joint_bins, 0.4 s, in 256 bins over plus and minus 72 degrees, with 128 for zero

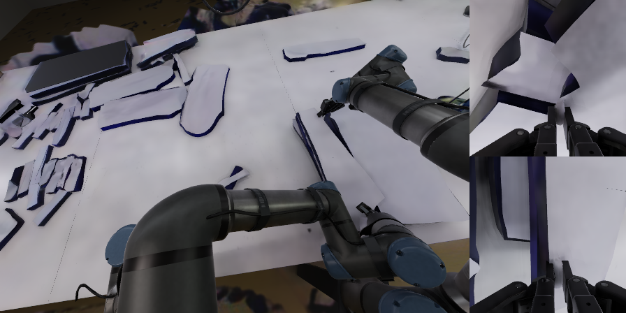R joints -76 -126 -79 -63 117 -194, 695 -229 115, -9 45 -89, -43 79 44, 10. L joints -159 -129 -83 -29 110 -206, 258 -383 118, 49 -29 -83, 59 80 7, 9. Camera 75 -3 763, 45 19 -88, 21 -97 -10

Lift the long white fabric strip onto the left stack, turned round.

128 128 128 127 128 128 128 128 128 128 128 128 129 128
